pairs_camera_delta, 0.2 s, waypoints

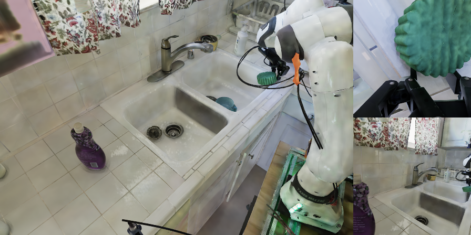R 540 -228 1232, 11 69 71, -28 -67 69, 45. Camera 761, 0 -68 -73

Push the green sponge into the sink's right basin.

position x=-10 y=+3 z=-7 rotation rx=+0.7 ry=+1.4 rz=+0.3 grip=-1
